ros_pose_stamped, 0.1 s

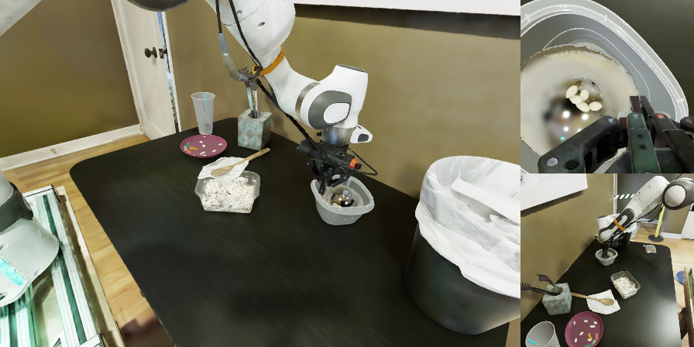R 689 -174 61, 1 0 -100, -23 97 0, 5. Camera 137 -496 519, 56 61 -56, 76 -65 5
pose: {position: {x: 0.6891, y: -0.1741, z: 0.0614}, orientation: {x: -0.114, y: 0.994, z: -0.002, w: 0.003}}
gripper: {position: 0.0045}

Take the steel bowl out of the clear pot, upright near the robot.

pose: {position: {x: 0.6852, y: -0.1734, z: 0.0585}, orientation: {x: -0.113, y: 0.994, z: 0.002, w: -0.002}}
gripper: {position: 0.0000}
